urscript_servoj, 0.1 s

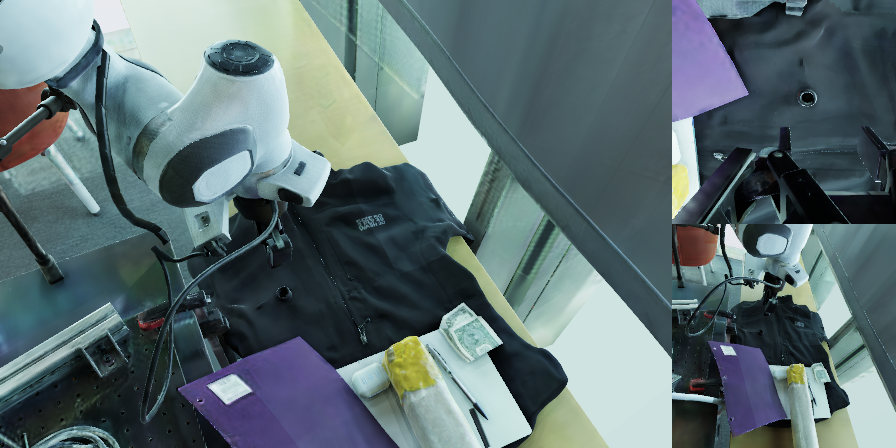R joints 8 20 10 -138 -6 158 20, 466 157 179, -1 1 -100, -4 100 1, 54. Camera 388 -301 862, 22 55 -81, 93 -37 0
servoj([0.1371, 0.3481, 0.1671, -2.4067, -0.1110, 2.7540, 0.3539])
rq_move(100)

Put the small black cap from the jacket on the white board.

servoj([0.1847, 0.4720, 0.1147, -2.3478, -0.1592, 2.8252, 0.4137])
rq_move(113)
